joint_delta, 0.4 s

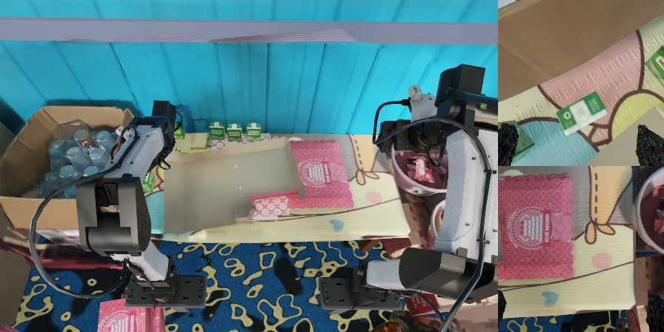R joints -14 77 99 -84 -5 -11, 277 -310 318, 47 -1 -88, -3 -100 0, 94. L joints 0 91 69 -55 -33 -54, 325 354 147, 20 55 -81, 86 -49 -12, 80. Camera -147 49 854, 55 -1 -83, 1 -100 1

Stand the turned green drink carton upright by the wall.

R500500500500500500501 L461599600366398172501
